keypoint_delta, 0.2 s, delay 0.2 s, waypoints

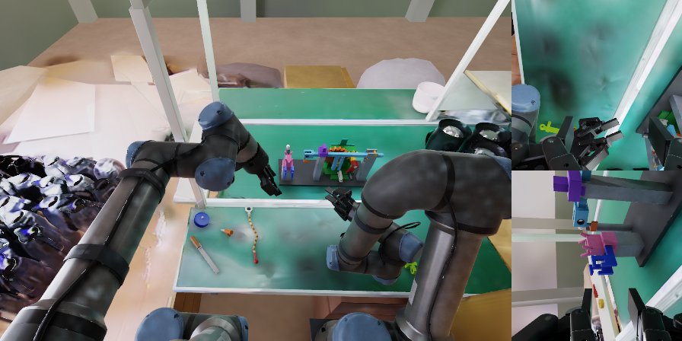R 257 754 529, -54 26 80, 19 97 -18, 34. L 53 615 468, 48 88 4, -19 6 98, 68. Camera 914, -1 76 65, 100 1 0

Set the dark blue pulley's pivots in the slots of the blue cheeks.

R499500499502501501502501501 L462521443498496515516496510
